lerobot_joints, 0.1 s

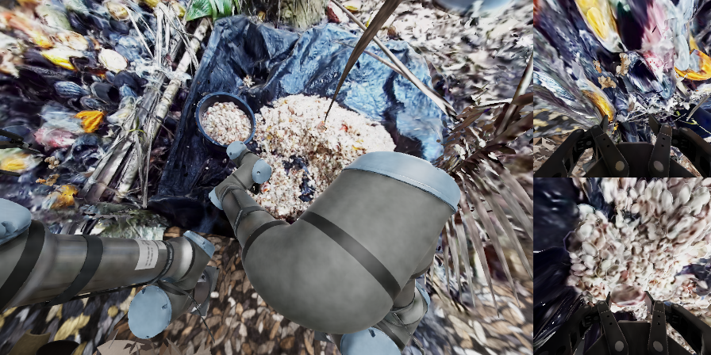R joints -39 -129 -96 -65 86 -7, 463 52 37, -16 -31 -94, 85 -52 3, 64. L joints -20 -99 -79 -93 84 0, 340 749 437, 10 -5 -99, 93 -34 11, 79. Camera 228 -40 803, 36 11 -93, 13 -99 -7
{"right_j1.pos": -39.0, "right_j2.pos": -129.2, "right_j3.pos": -95.6, "right_j4.pos": -64.9, "right_j5.pos": 86.1, "right_j6.pos": -6.7, "right_grip.pos": 74, "left_j1.pos": -19.6, "left_j2.pos": -99.2, "left_j3.pos": -78.7, "left_j4.pos": -93.0, "left_j5.pos": 83.7, "left_j6.pos": 0.4, "left_grip.pos": 91}

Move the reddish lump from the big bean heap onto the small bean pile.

{"right_j1.pos": -38.8, "right_j2.pos": -126.9, "right_j3.pos": -95.6, "right_j4.pos": -66.8, "right_j5.pos": 85.9, "right_j6.pos": -5.7, "right_grip.pos": 96, "left_j1.pos": -19.6, "left_j2.pos": -99.2, "left_j3.pos": -78.7, "left_j4.pos": -93.0, "left_j5.pos": 83.7, "left_j6.pos": 0.4, "left_grip.pos": 91}
